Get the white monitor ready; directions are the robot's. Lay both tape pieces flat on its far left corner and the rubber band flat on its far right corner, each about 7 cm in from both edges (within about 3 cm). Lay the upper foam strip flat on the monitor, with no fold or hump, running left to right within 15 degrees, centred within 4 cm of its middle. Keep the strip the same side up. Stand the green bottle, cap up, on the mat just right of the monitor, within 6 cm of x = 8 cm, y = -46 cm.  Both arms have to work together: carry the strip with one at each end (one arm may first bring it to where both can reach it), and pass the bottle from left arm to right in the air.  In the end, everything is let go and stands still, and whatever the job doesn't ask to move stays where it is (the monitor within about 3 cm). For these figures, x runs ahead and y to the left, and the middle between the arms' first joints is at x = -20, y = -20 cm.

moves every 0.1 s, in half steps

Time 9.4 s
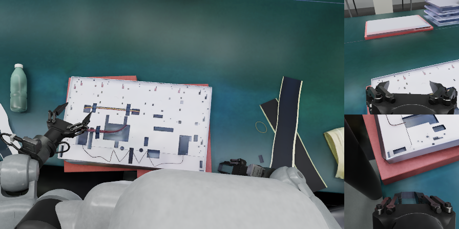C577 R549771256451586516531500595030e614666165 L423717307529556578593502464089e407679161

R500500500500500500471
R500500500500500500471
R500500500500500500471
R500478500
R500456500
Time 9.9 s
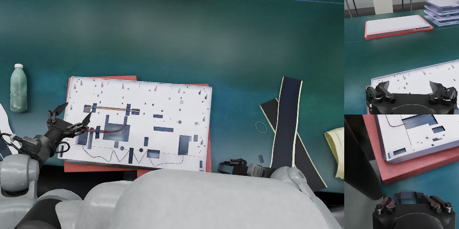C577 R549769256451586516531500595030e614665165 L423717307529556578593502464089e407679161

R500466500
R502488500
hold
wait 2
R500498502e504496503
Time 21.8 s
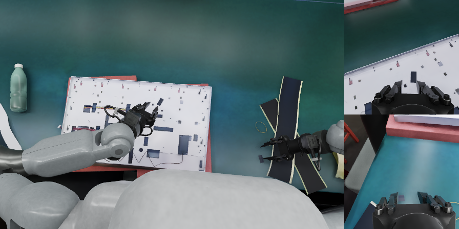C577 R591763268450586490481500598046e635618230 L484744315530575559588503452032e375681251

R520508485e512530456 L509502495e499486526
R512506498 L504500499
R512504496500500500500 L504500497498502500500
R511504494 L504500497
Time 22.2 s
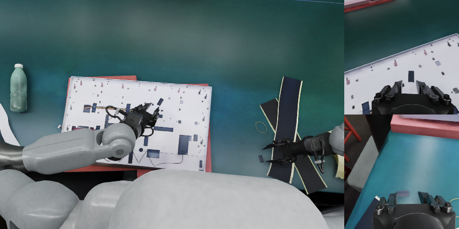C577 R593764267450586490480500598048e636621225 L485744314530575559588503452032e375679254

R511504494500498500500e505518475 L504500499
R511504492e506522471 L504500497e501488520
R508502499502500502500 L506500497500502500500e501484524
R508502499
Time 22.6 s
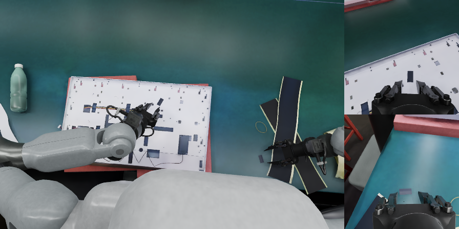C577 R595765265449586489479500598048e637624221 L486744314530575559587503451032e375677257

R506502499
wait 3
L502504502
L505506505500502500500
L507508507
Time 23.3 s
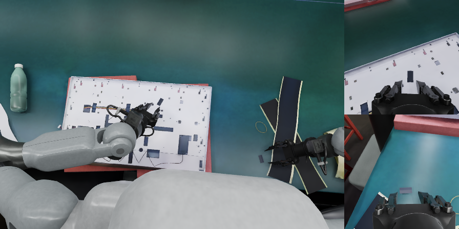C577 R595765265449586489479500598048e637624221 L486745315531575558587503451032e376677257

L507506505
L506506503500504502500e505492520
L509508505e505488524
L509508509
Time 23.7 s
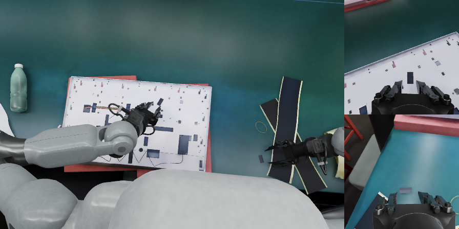C577 R596765265449586489479500598048e637624221 L487747316531575558586504450032e376676260

L506506503
L506506503
L509506505500504498500
L509508507e504492518
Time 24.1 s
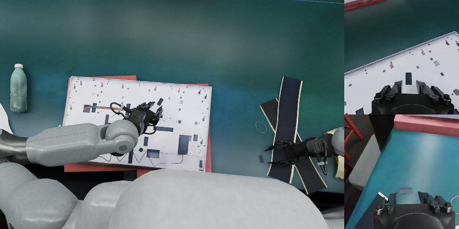C577 R596765265449586489479500598048e637624221 L488748317532575557586503449032e377676261

L503506508e502490518
L503506506
L507508505
L509508507500502500500
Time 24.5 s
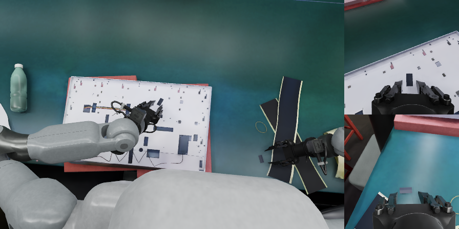C577 R596765265449586489479500598048e637624221 L488749318532575558586503448032e378675263

L507506505
L504504503
L506504499e502490516
L506506501e502490518
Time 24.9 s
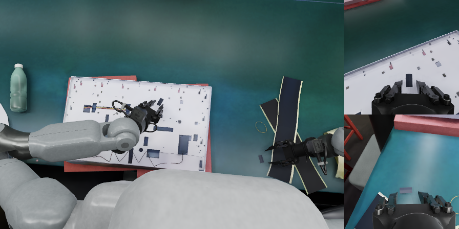C577 R596765265449586489479500598048e637624221 L489750319532575557585503448032e378675265

L504504503
L502506502
L504504501
L506504501
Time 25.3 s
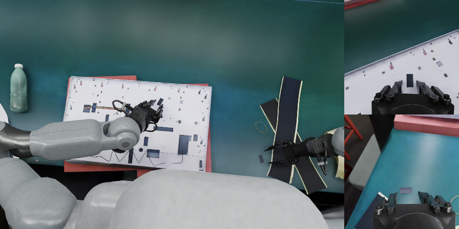C577 R596765265449586489479500598048e637624221 L489751319532575557585503448032e379674266

L506504501
L504506501
L504506499
L504508497e503494510
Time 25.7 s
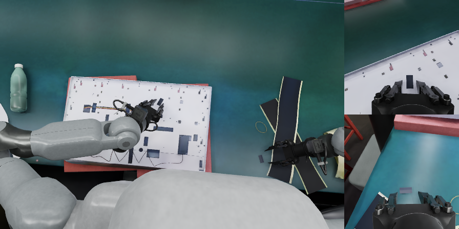C577 R596765265449586489479500598048e637624221 L489752320532575558585503448032e379675266

L500500500
L500500500500500500500
hold
hold
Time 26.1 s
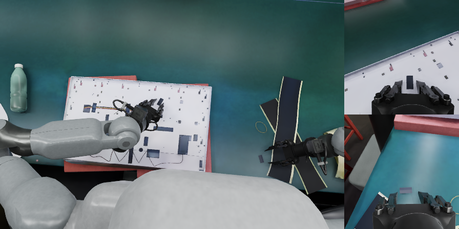C577 R596765265449586489479500598048e637624221 L489751320532575558586503448032e379674267

hold
L502504498
L502504498500500500468
L500502498500500500468
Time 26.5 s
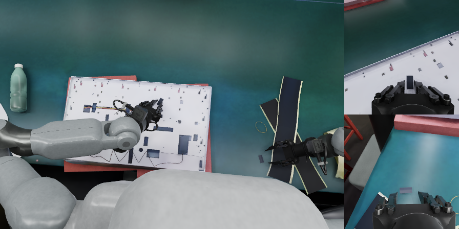C577 R596765265449586489479500598048e637624221 L489752320532575558586503448018e379674267

L502502498500500500478
L502500500500500500486
L502500500500500500486
L500500500500500500486
L500478500
L500454500
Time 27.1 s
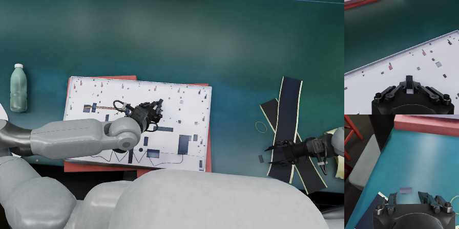C577 R596765265449586489479500598048e637624221 L489750319532575557586503448014e379674267

L501458506
L501480506
L496496503
L496498503
L497498504
L497498504
L496498503
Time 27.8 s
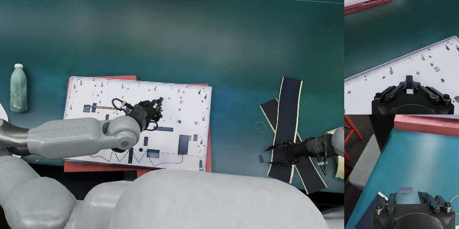C577 R596765265449586489479500598048e637624221 L490746320532575558586503448014e378672267

L498498502
hold
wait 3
R498504498500498500500
R496506497
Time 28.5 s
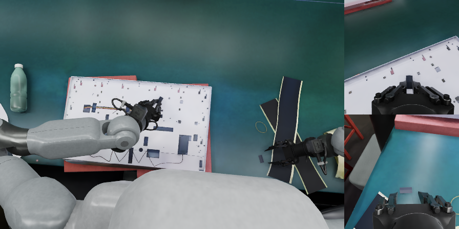C577 R595765265450586489478500598048e637625220 L489746320532575558586503448014e378672267

R494508497
R496506499e503526475
R496508497500498500500e504534469
R492508503
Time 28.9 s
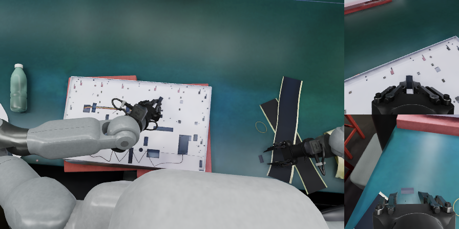C577 R595767265450586488477500597048e637629217 L489746320532575558586503448014e378672267

R492508501
R496506497498498500500
R496508497
R496508497e499502510
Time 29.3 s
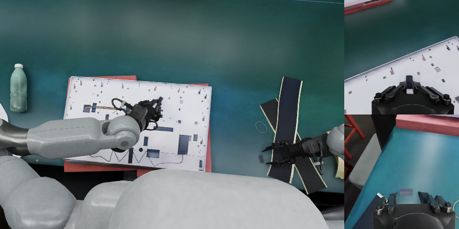C577 R594768265450586488476500597048e637629219 L489746320532575558586503448014e378672267

R495510493e499502506
R496506497
R496506497500498498500
R496508501
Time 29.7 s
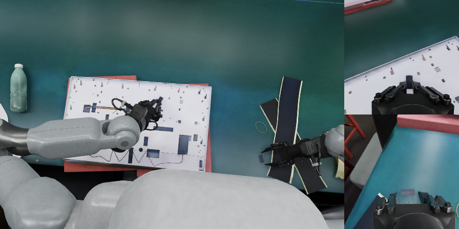C577 R593770264451586487476500597048e637629220 L489746320532575558586503448014e378672267

R492508497
R493506495498498500500
R496504499
R498504502
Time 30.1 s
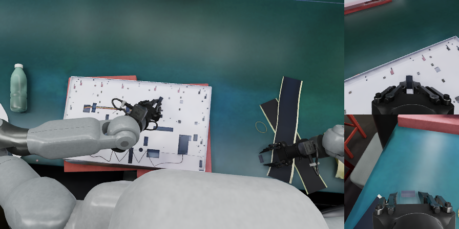C577 R592771264451586486475501597048e637629223 L489746320532575558586503448014e378672267

R498504500
R498504500e500504502
R498506500
R498506500
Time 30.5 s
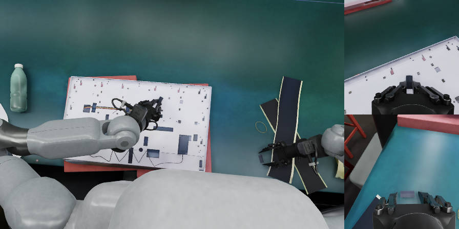C577 R592771264450586487475500597048e637629224 L489746320532575558586503448014e378672267

R500508498
R500500500
R500500500500500500500
hold
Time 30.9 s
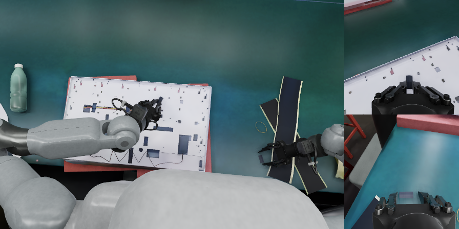C577 R591771264450585487474500597048e637629225 L489746320532575558586503448014e378672267

hold
R500500500500500500460
R500500500500500500460
R500500500500500500463
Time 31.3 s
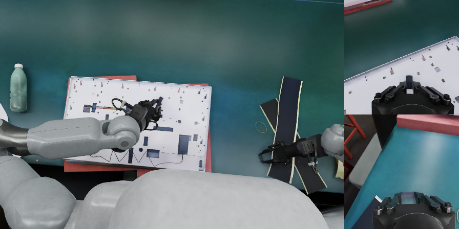C577 R591771264450585487474500597030e637629225 L489746320532575558586503448014e378672267

R500500500500500500471
R500500500500500500471
R500500500500500500471
R500478500
R500456500
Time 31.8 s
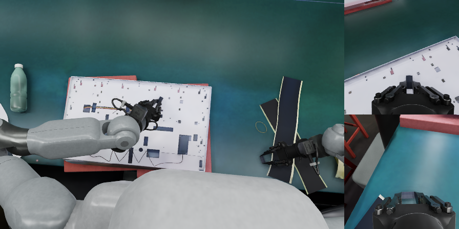C577 R592770263451586485473502596030e637629223 L489746320532575558586503448014e378672267

R492464513
R485484524507504505490
R495496509
Re499506492
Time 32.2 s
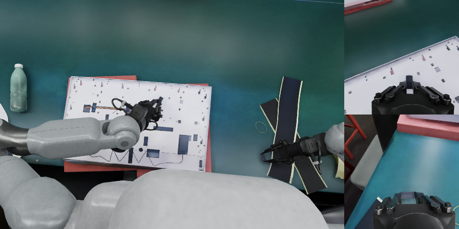C577 R591766265450586486474500597030e638633213 L489746320532575558586503448014e378672267

Re501508490
R497502494
R499502496
hold
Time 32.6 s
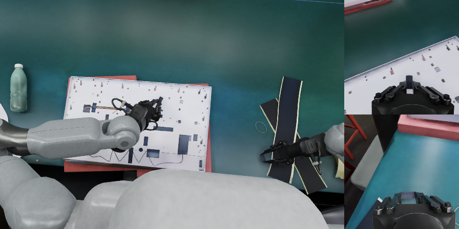C577 R591766264450585486474500597030e638634212 L489746320532575558586503448014e378672267

hold
hold
hold
hold
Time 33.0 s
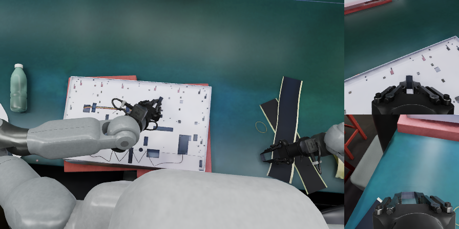C577 R591766264450585486474500597030e637634212 L489746320532575558586503448014e378672267

R485492506500504500490 L488496502500504500490
R472486514502508500490 L478492503500506500490
R449476529504510501490 L459490508500508502490
R440470536502512502490e499506490 L455490508498510502490
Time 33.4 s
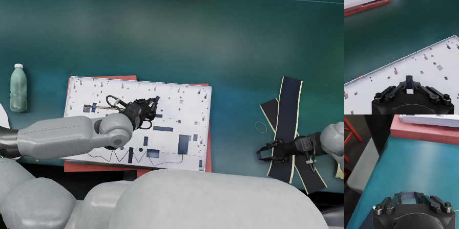C577 R585763267450586489480501598030e637636208 L485745320535575556583503444014e373667264

R434466537502512502490 L447490509500510502490
R436466537504512501490 L449490509500510500490
R434466535504512501490 L446496507498510502490
R434468537502512502490e503486520 L445496509500510502490
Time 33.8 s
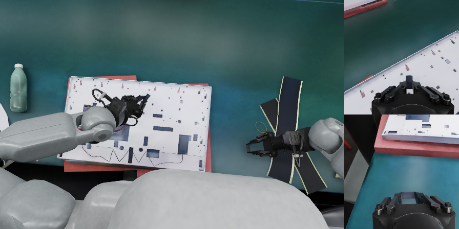C577 R573757275449586496490499600030e637636209 L476742322540575553577503437014e366657257

R436468535502512502490e502478532 L445498509500510502490
R436474523500510500490 L443500510500510502490
R435472525500510500490 L445500509500510502490
R436468535502510500490 L443502510500508502490
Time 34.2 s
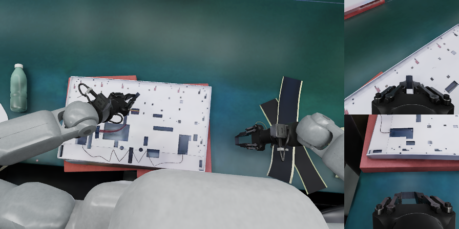C577 R561752281449586501500499600030e637632215 L466742323544575550572504430014e362649250

R436472533502510500490 L445502511500508502490
R435476529502510500490 L443502512498510502490
R435480527502510500490 L443502512498510500490
R433480527502510500490 L443500514500508500490
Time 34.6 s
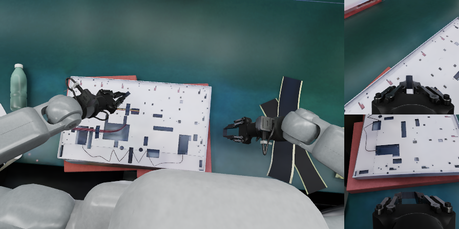C577 R549747288449586508510497599030e637627226 L456742325547576545566504425014e359643244

R433484527500510500490e485470581 L443500512502508502490
R433486527500508500490e481472583 L443500512500508502490
R435490527500508498490 L443500512500510502490
R431490527502510500490 L443498514502510502490
